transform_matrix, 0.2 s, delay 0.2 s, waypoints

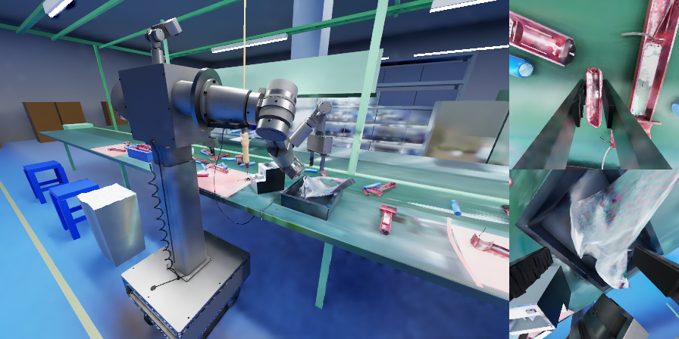R 419 -542 184, -7 -3 -100, -68 -73 7, 96. L 693 518 35, 22 2 -98, 9 -100 0, 18. Camera -570 -795 518, 78 52 -34, 55 -84 0
right matrix: 0.731 -0.679 -0.071 0.419 -0.681 -0.731 -0.029 -0.542 -0.032 0.069 -0.997 0.184; gripper: 0.096
left matrix: 0.972 0.085 0.219 0.693 0.082 -0.996 0.021 0.518 0.220 -0.003 -0.975 0.035; gripper: 0.018

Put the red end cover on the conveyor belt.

left matrix: 0.973 0.082 0.218 0.693 0.079 -0.997 0.022 0.518 0.219 -0.004 -0.976 0.022; gripper: 0.016
